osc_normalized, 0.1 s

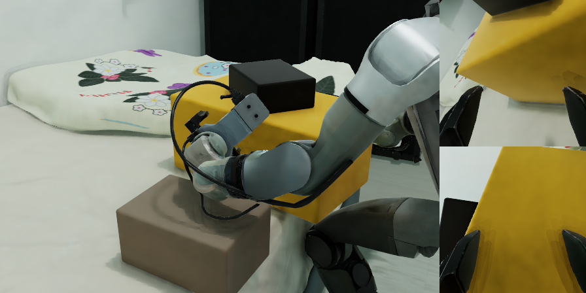R 328 -208 557, 90 41 17, 19 0 -98, 78. L 366 55 589, 53 -83 -19, -64 -24 -73, 78. Camera -176 682 941, 60 -69 -42, -76 -65 -2

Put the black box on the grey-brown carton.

[-0.001, -0.012, 0.006, -0.023, -0.011, -0.016, -1.00, 0.003, 0.001, 0.005, 0.000, 0.000, 0.000, -1.00]
